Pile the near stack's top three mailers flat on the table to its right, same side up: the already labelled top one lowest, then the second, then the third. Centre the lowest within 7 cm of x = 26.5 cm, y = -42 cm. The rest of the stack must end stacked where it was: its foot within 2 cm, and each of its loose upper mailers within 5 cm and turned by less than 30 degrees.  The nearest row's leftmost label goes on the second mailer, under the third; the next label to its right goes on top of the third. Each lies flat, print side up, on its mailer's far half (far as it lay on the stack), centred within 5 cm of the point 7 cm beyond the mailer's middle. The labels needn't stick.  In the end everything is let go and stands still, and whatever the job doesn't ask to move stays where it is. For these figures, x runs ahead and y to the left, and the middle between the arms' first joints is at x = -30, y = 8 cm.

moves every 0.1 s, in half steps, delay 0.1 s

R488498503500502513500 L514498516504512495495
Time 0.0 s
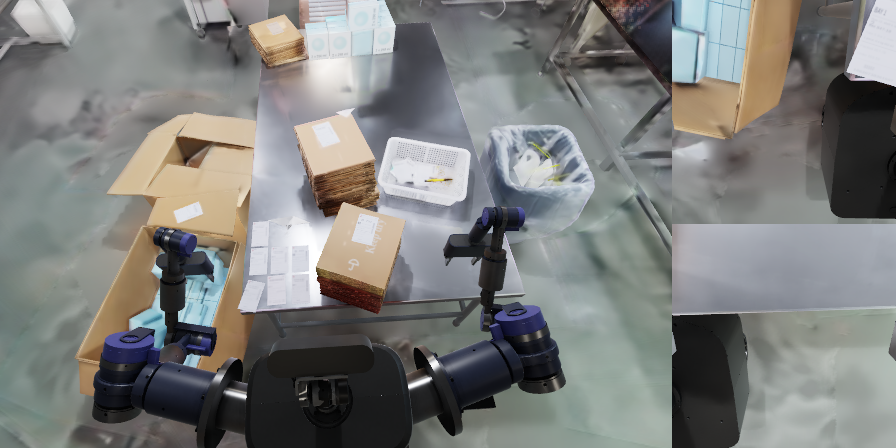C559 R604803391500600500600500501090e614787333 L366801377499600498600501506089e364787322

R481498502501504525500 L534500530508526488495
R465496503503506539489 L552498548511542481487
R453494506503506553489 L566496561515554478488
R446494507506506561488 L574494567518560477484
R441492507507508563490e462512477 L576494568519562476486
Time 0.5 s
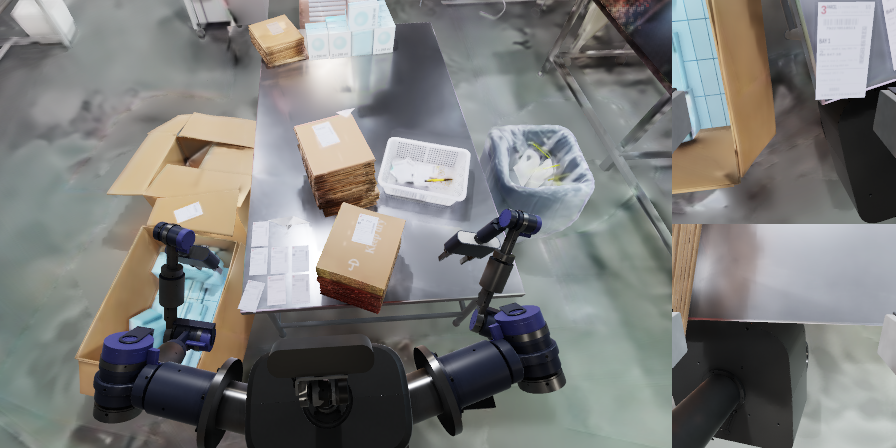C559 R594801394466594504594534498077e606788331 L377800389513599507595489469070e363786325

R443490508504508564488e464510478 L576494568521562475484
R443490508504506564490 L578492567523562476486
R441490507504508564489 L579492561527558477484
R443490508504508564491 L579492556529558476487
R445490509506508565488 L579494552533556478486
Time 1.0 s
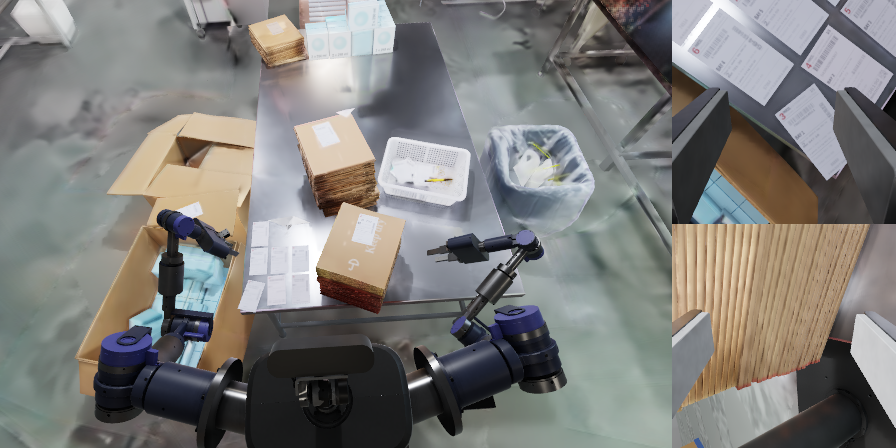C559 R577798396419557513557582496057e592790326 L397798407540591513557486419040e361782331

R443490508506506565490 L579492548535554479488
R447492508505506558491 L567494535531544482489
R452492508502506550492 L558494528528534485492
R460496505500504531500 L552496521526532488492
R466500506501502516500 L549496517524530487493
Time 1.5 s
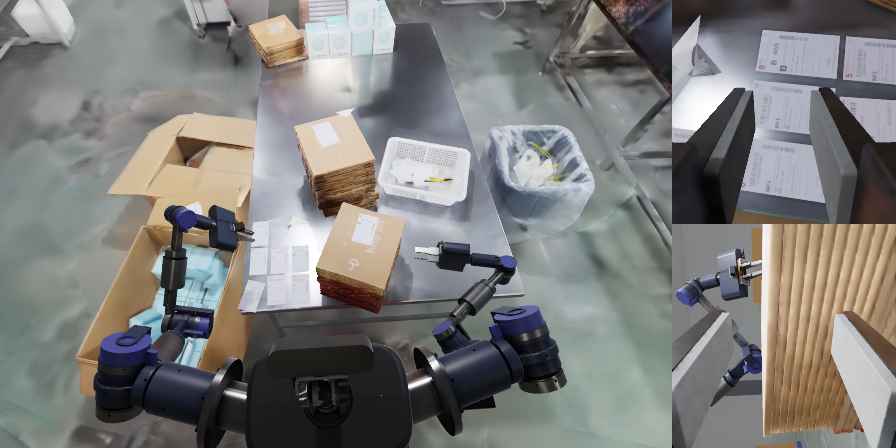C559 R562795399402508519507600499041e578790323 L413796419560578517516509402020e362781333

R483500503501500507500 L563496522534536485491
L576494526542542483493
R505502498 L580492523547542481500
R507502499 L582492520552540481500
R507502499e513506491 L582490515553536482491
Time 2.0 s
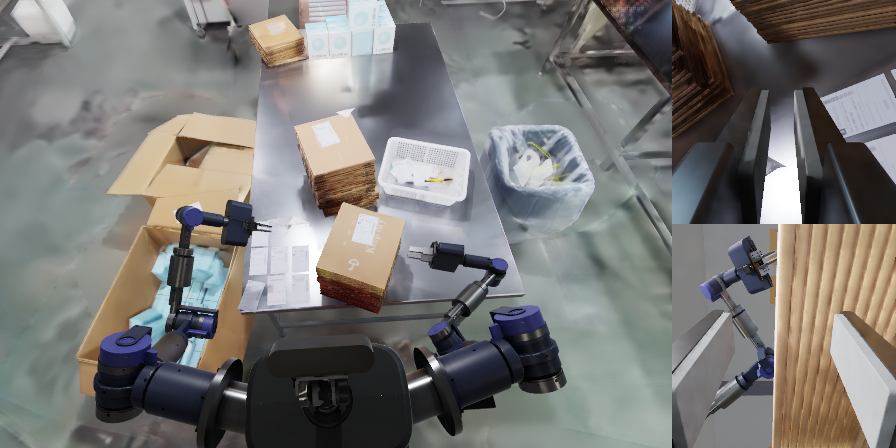C559 R558795400402502519502600499040e575789323 L430794427576562519483548414009e365782332

R504502497e512506490 L582492511555534482491
R504502497 L581492506557532483500
R502500501 L581492502557528483500
L582492500556528481500
L580490499556528481500
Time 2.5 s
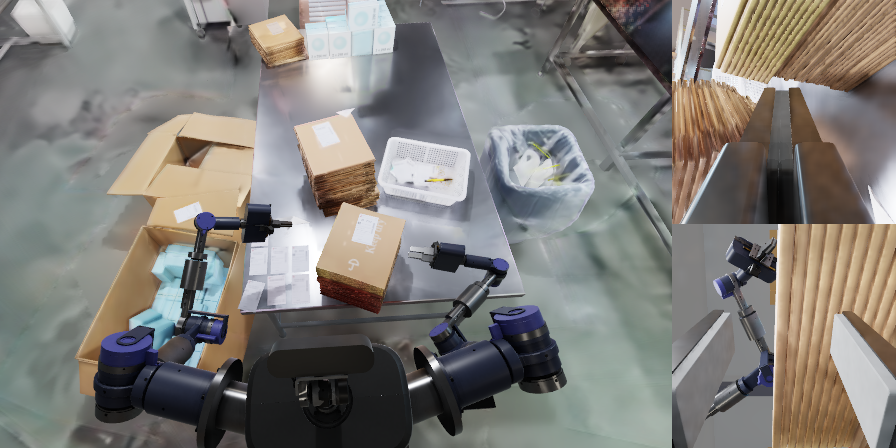C559 R558795400402502519502600500040e576790322 L450792430590538521472588462000e373785330

L579492494545522484500
L581492488536516486500
L570494485520508492500
L556496481
L532498484e504504493
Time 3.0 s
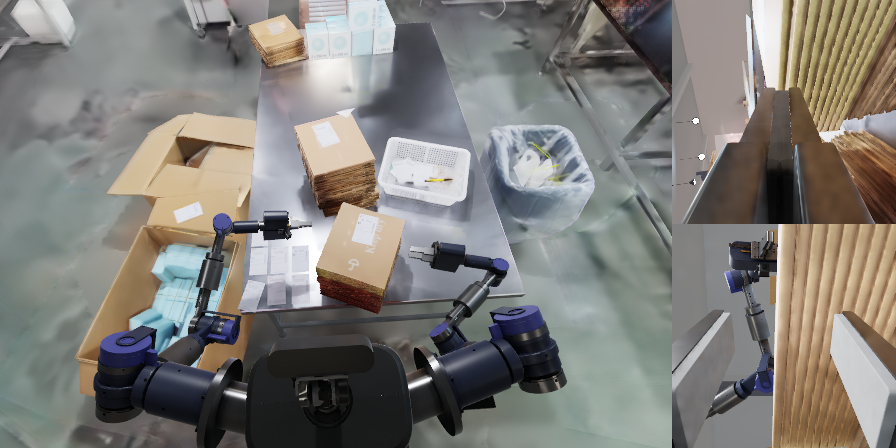C559 R558795400402502519502600500040e576790322 L469790428596521516479598497000e383785330

L512502493e494500499
L504502497
L506498496
L506498496
L506500496
L504500497
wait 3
R485502508497496501500 L516506494
R469504518495490502500 L531510491
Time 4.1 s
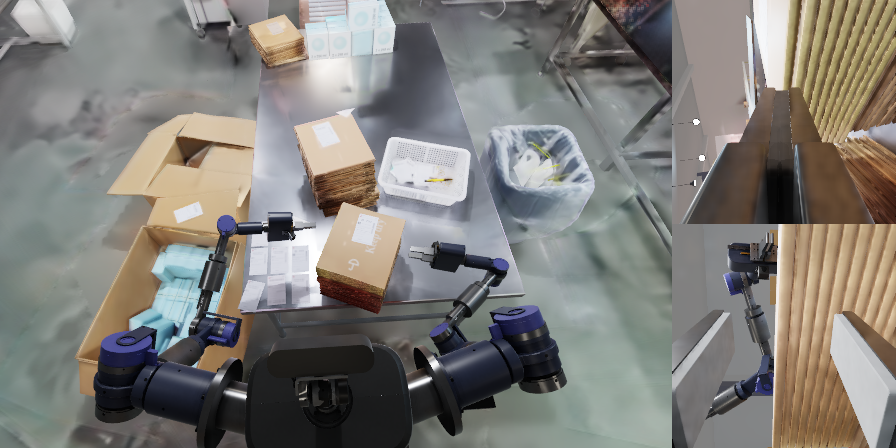C559 R558795400402502519502600499040e576790322 L472790427596521516479598497000e383785329

R466502519495488502500 L539512488
R469502518495490502500 L542512487
R483500512496494500500 L535508488e498500499
R496500503 L527502491e488500501
L512502495
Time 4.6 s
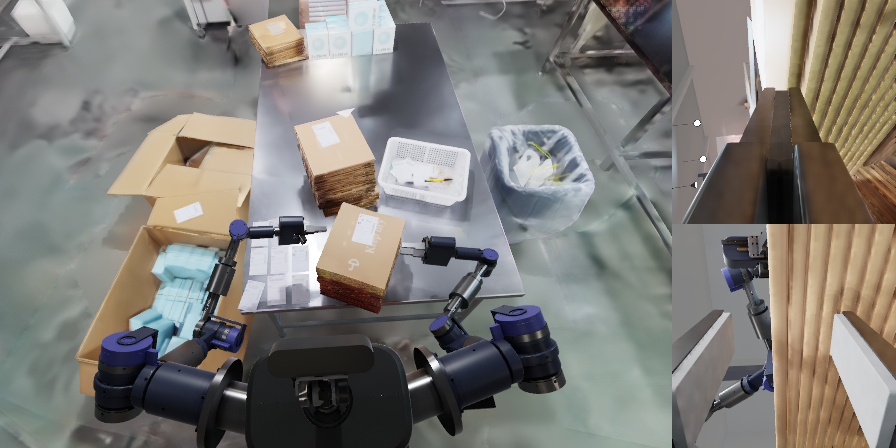C559 R551796404401501511501600495040e577788327 L482793424596521516479598498000e387786327

hold
hold
hold
R501496498 L517500493
R500492496502502501500 L533500487
R499494497 L539500484
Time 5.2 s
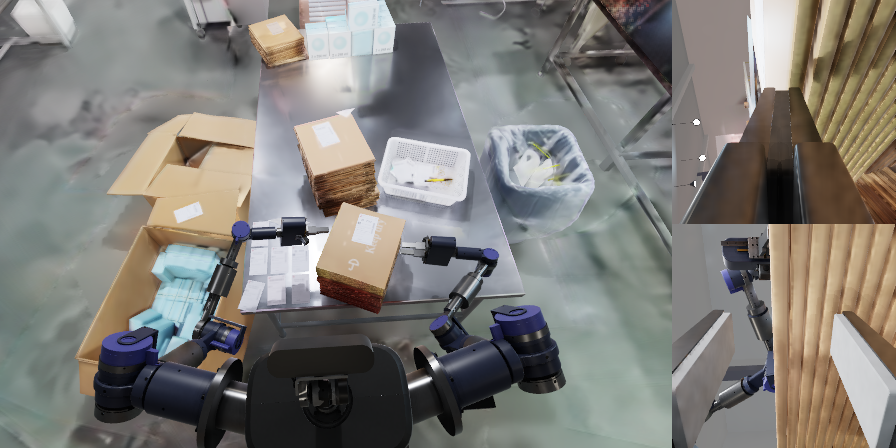C559 R551795404401502511501600495040e577788327 L485793423596521516479598497000e387786326

L539500484e500500500
L538502485e494498504
L533502487
L517500493
L506500496
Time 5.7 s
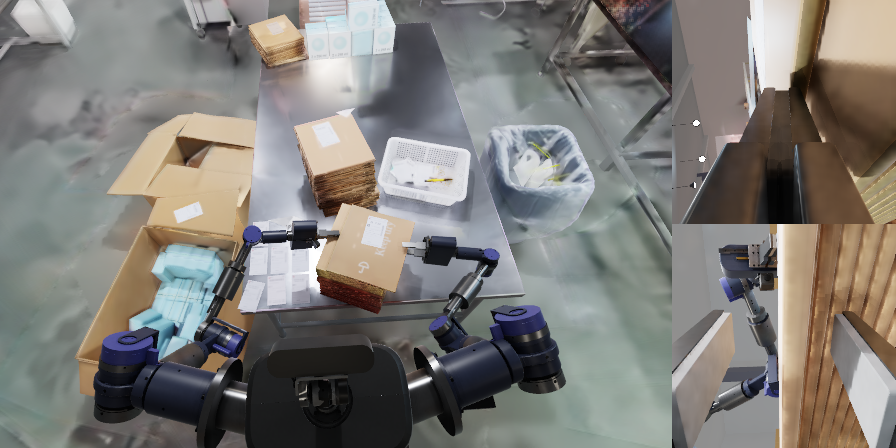C559 R551795404401502512501600496040e576788327 L494793419596521516479598497000e388787325

hold
hold
R500500500500500500480 L484498506
R500502500500500500480 L468496511
R500502500500500500484 L466496515
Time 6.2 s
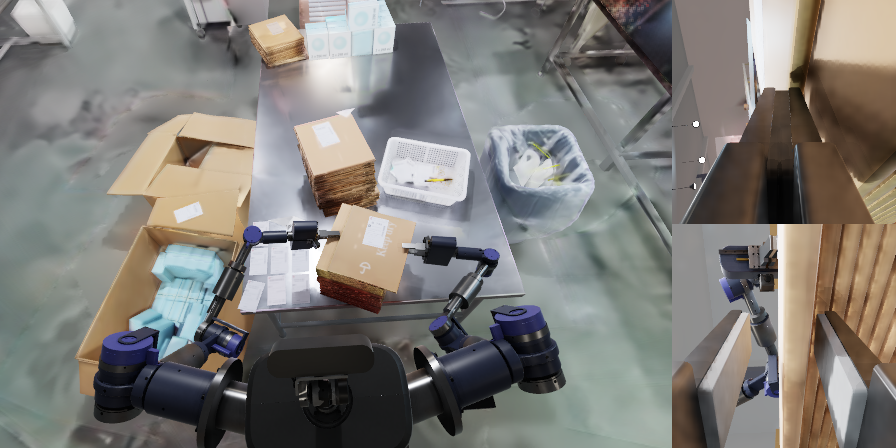C559 R551795404401502512501600496024e576788327 L493793419596521516479598497000e388787325

R500500500500500500488 L470496512e470494516
R500500500500500500486 L484498506e477494511
R500500500500500500488 L495500502
R500500500500500500492
R500500500500500500492
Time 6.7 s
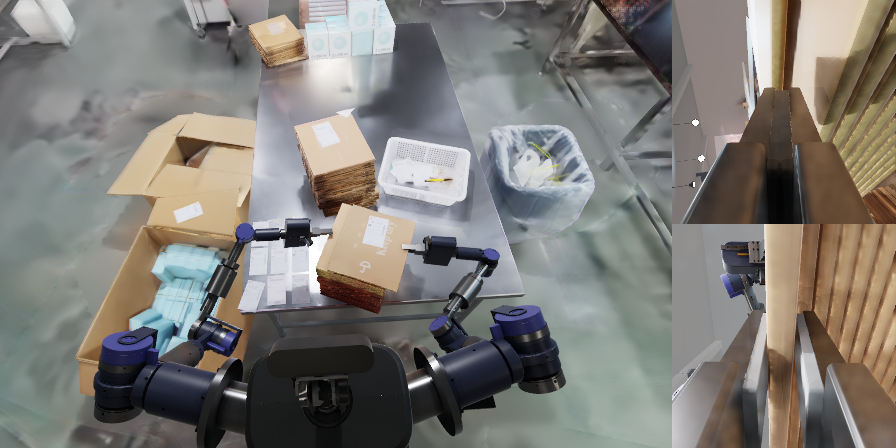C559 R551795404401502512501600496010e576788327 L487792422596521516479598497000e383786327

R500500500500500500492
R500488500502500501492
R500474500506500501492
R500472500506500501492
R500474500506500501492
R500484500
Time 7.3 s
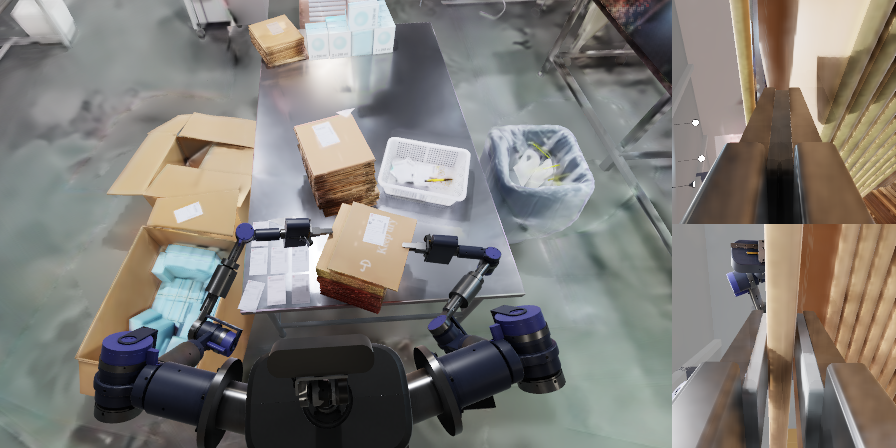C559 R552790403401501512501600499010e575787327 L487792422596521516479598497000e383786327

R499496502
hold
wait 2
R524498496500506500492 L476500508
R549498491500512500492 L452502517
R579500485500520500492 L431508500496490505514
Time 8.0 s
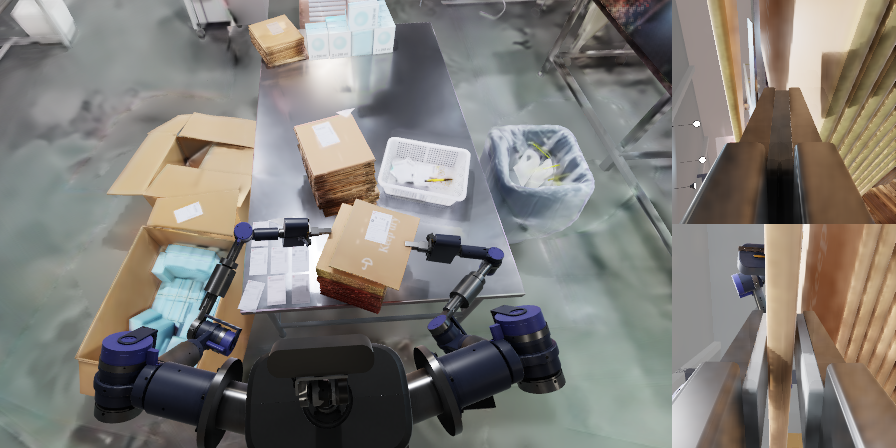C559 R555788403401500515500600500010e576788327 L484792422596521516479598497000e381787325

R600498482500526500492 L422514478495482506508
R613498482500530500492 L416532444494468513507
R619500480500530500492 L413540418492456516508
R621500479500532500492 L414546402492456516513
R621498481500532500492 L414550402490456515511
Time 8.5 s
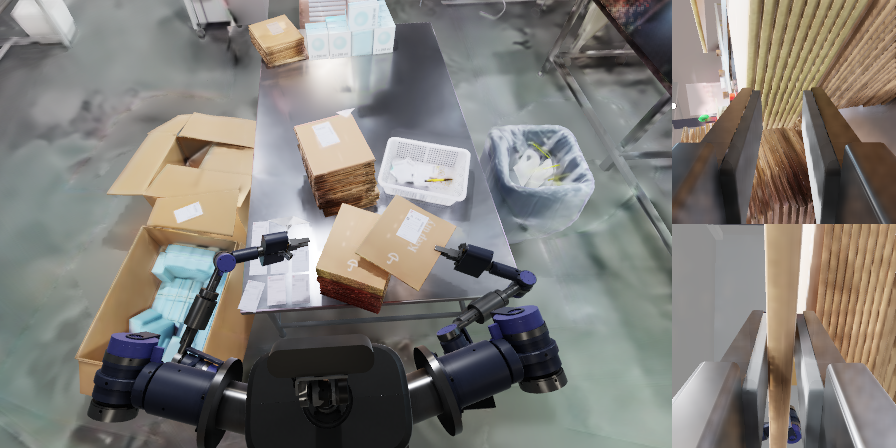C559 R583788398408500540500600500010e583791321 L462797411586532540473595484020e370794298

R621498481500532500492 L414550407493458514514
R622498482500534500492 L413554409494460513511
R621500484498534499492 L412560415493464510513
R620500483498534499492 L410568420494466508511e500454344
R596518487500534500492 L411570428498470504513e473446364
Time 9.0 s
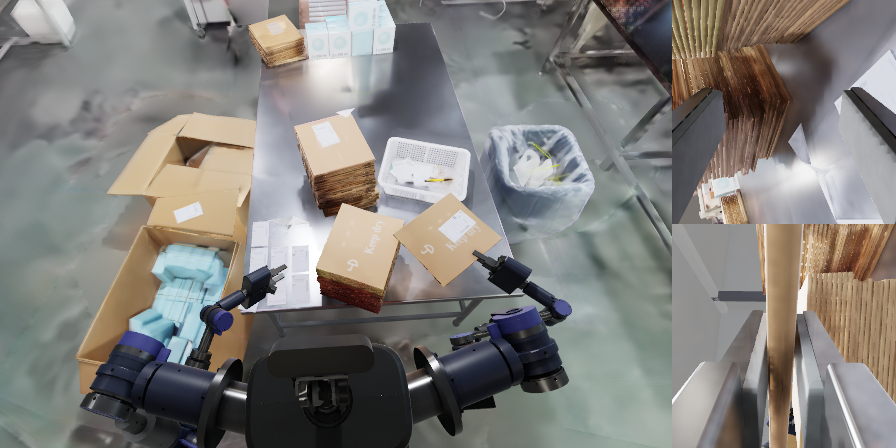C559 R616788394425500566500600500010e591793316 L439811387561543567471590468048e374793251

R574538489500534500492 L412576430501474503511
R535570493500534500492 L410582438502476501513
R504594495500534500492 L410586443504480497510e427448435
R479608498498528504492 L411586445504482497512e405452458
R462614501499526502492 L410586447504482497510
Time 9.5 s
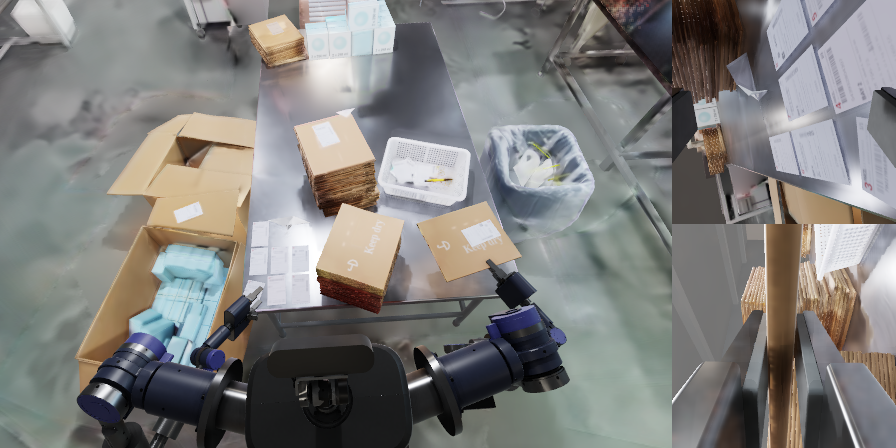C559 R629804392450500587501600501009e584794309 L415831372544540580479592465074e363779226

R457616501497522501492 L422584455505486498510
R460616500496518503492 L431582464505488498508
R463612498495514502492 L460574487506492496500
R466608497493510501492 L485568504508496497500
R475584497493506501492 L497556514507498499500
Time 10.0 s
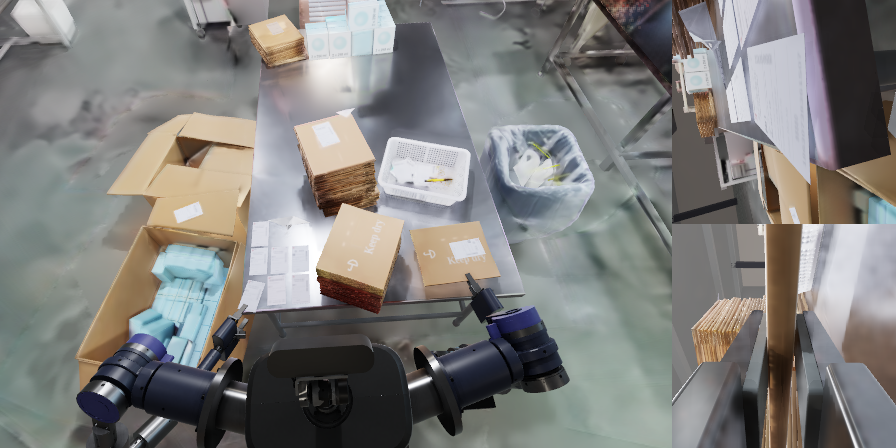C559 R619835392466503594501600498009e571792304 L398853363536535587486594468087e344774227

R483562498495504502492 L503548517505500498500
R491546500 L505524509
R498538499 L501504503
R503520499
R503504499
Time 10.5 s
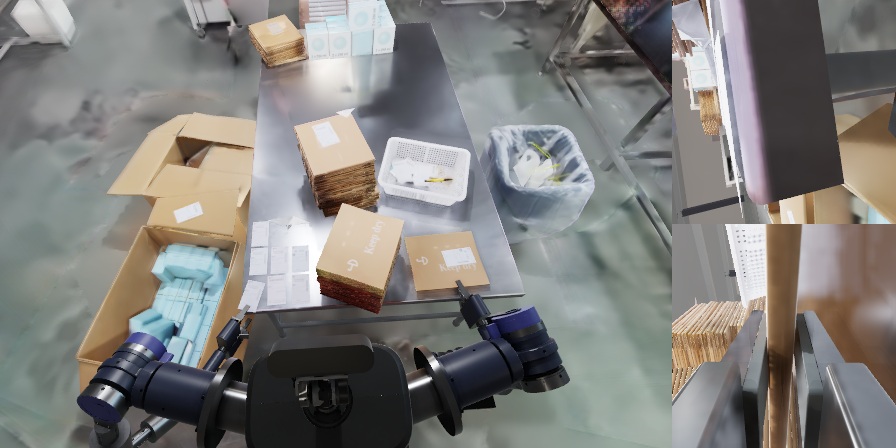C559 R615850392469505595500600494009e572793303 L399861366536531588487595471087e343778236

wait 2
R500502500
R500504500
R500504500
R500504500
R500506500
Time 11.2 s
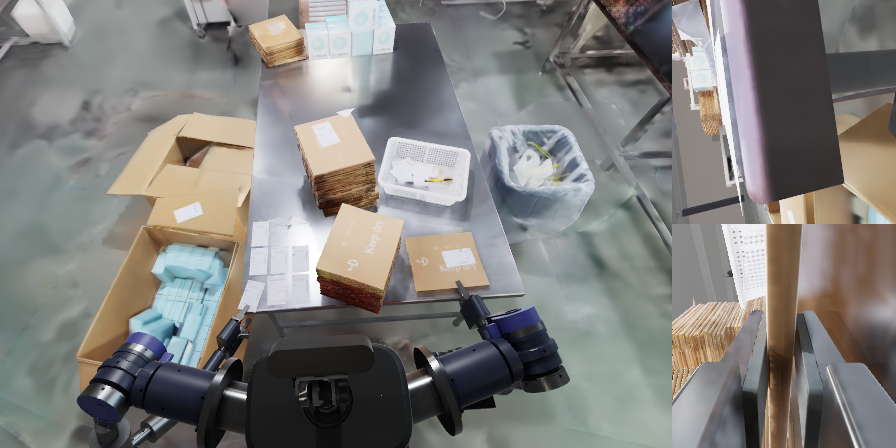C559 R615851392469505595500600494009e573793303 L399861366536531588487595471087e343778236

R500506500
hold
R500504500
R500506500
R500506500
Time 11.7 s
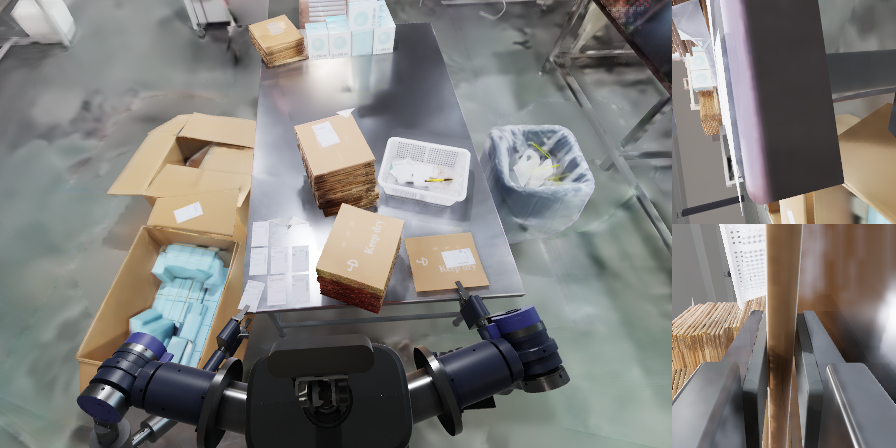C559 R615852392469505595500600494009e574793303 L399861366536531588487595471087e343778236

R500506500
R500504500
R500504500
R500500500
hold
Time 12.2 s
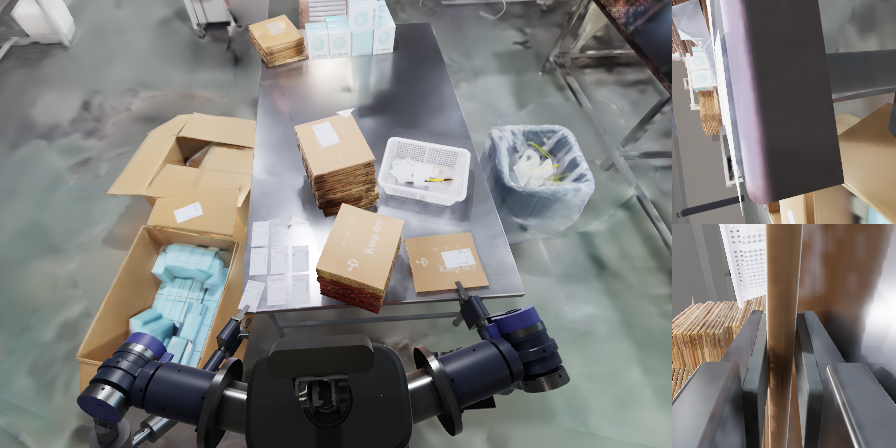C559 R615852392469505595500600495009e574793303 L399861366536531588487595471087e343778236

hold
hold
hold
R499494502495496497514 L500504522
R499488502487492494508 L501510543
R499488502486492491505 L502508550
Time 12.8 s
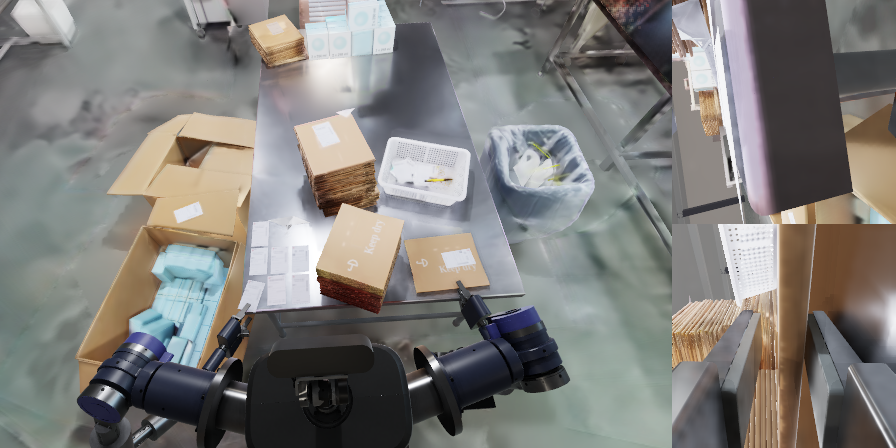C559 R616851392467508594502600492018e574793303 L399861368536531588487595472087e343779237

R497492501486492491500 L503508548
R496494503477484489509 L502504528
R496494505469476482508 L501500507
R496494503464472478509
R497494501461472479508
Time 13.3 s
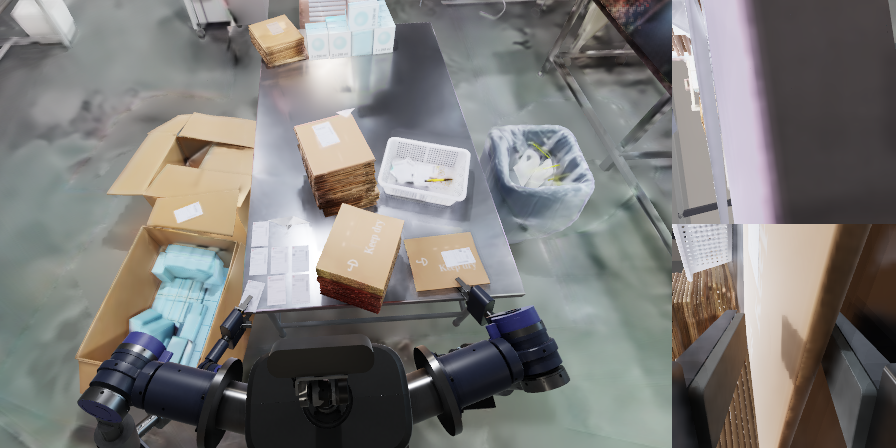C559 R615850393456533583516594471033e572793301 L400862376536531588487595472087e344783243

R502494479478484487500
R506496456494494495500
R505500440
R507498435
R503500462
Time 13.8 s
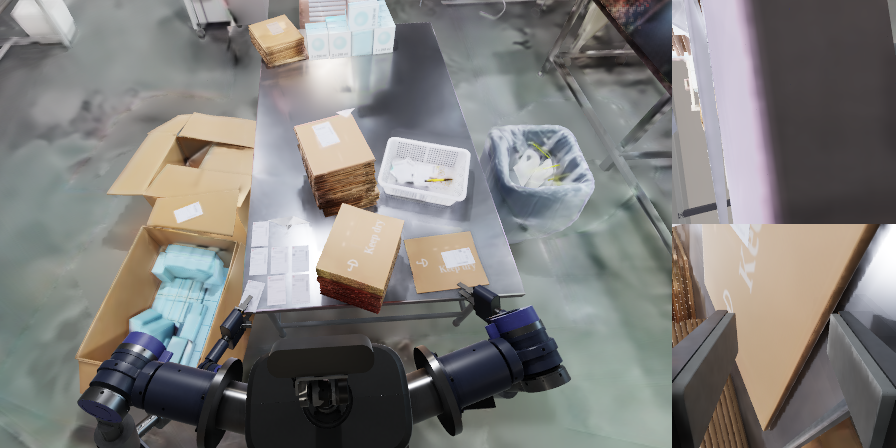C559 R616848383451548572527587460037e575794297 L400862376536531588487595472087e344783243

R500502491e501500485
Re503500490
hold
hold
hold
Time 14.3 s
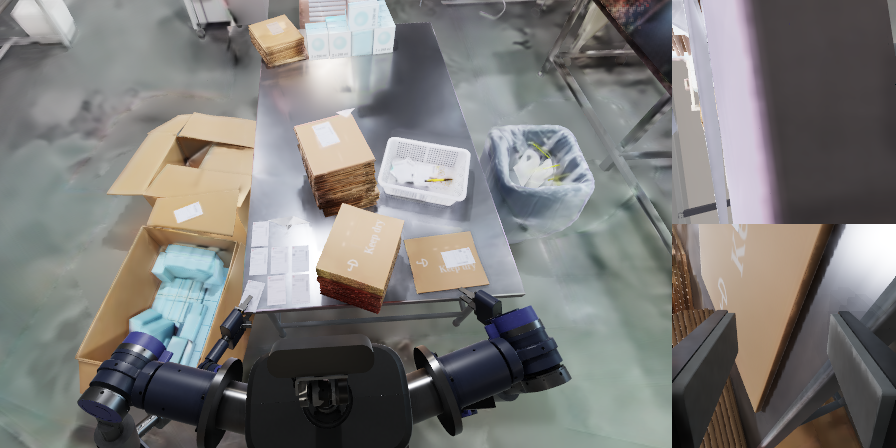C559 R616848380451549572527587460037e575794294 L400862376536531588488595472087e344783243

L500502500
L500504500
L500504500
L499504502
L500504500
L500504500
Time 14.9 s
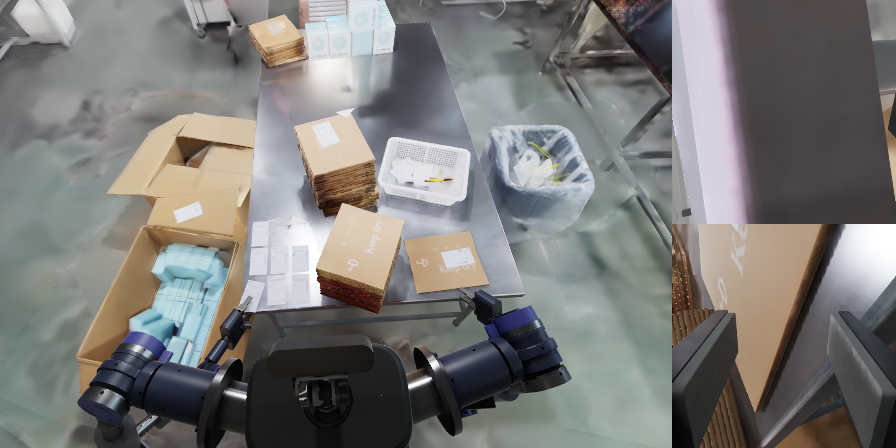C559 R616848380451549572527587460037e575794294 L399863376536531588487595471087e344783244

hold
L500502500
L500506500
L500506500
L500504500
